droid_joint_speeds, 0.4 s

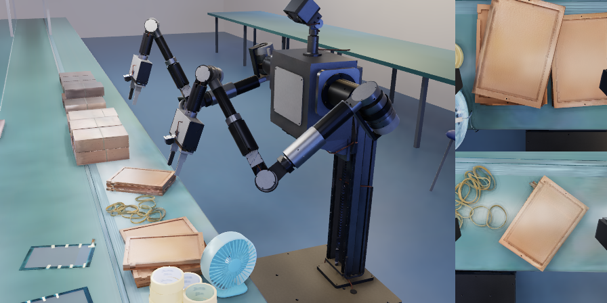R joints 166 -96 -77 -82 -22 137 -19, 660 -342 393, 30 -1 -95, 1 -100 1, 82. L joints -141 -94 128 -103 -20 129 -48, 645 222 317, 34 0 -94, -1 -100 0, 82. Torso joints 531. Base. Head 0 49. Camera 996 1641 894, -33 -88 -34, -94 35 0

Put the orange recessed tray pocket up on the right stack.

[0.00, 0.00, 0.00, 0.00, 0.00, 0.00, 0.00, 0.00, 0.00, 0.00, 0.00, 0.00, 0.00, 0.00, 0.00, 0.00, 0.000, 0.048, 0.009, 0.000, 0.00, 0.00]
